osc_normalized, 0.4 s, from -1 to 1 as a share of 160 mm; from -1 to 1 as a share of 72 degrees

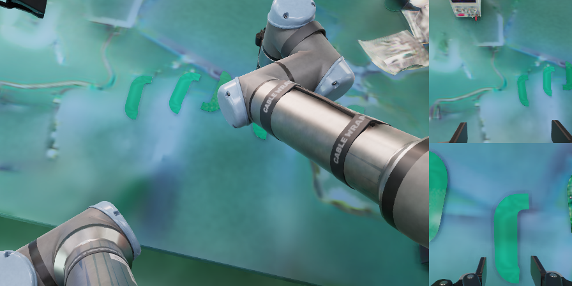R 516 -45 62, 0 0 -100, 10 -99 0, 51. L 372 364 415, 48 -1 -88, 1 -100 1, 88. Camera -2 3 861, 44 5 -89, 20 -98 4

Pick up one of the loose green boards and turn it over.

[-0.004, 0.003, -0.136, 0.000, -0.002, 0.001, 0.01, 0.000, 0.000, 0.000, 0.000, 0.000, 0.000, -1.00]
